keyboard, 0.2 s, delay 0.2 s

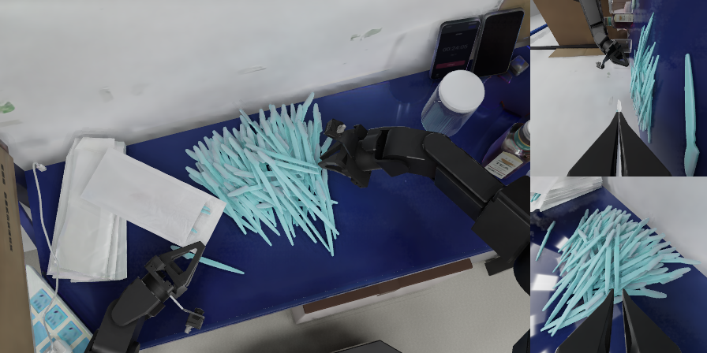R 121 1167 368, -71 70 9, 28 16 94, 12. L -115 1133 194, 72 0 70, 0 100 0, 1. Camera 1221, 0 96 28, 100 0 0

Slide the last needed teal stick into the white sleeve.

R> a3 f4 L> x1
